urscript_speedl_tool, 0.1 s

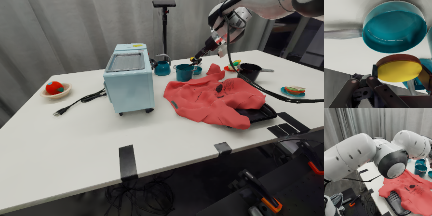R 212 301 893, -54 75 37, -56 0 -83, 64. Camera 399, -2 62 78, 100 4 0

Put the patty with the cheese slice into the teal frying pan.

speedl(in_tool([0.071, -0.019, 0.091, 0.01, -0.07, 0.04]), a=5)
rq_move(187)
